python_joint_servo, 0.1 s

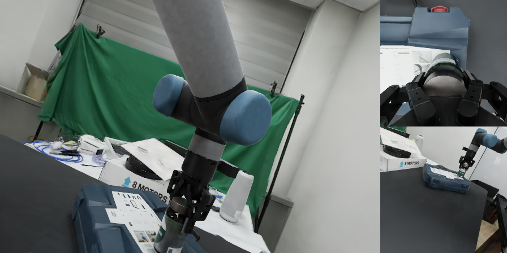R joints -222 -58 95 -127 -90 -1, 565 -325 167, 0 0 -100, -66 -75 0, 61. Camera 70 -377 385, 98 21 -3, 20 -91 36
arm.servo_j([-3.871, -1.008, 1.661, -2.223, -1.573, -0.011])
arm.gripper.move(0.061)

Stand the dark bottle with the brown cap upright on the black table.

arm.servo_j([-3.870, -1.020, 1.656, -2.208, -1.572, -0.010])
arm.gripper.move(0.021)
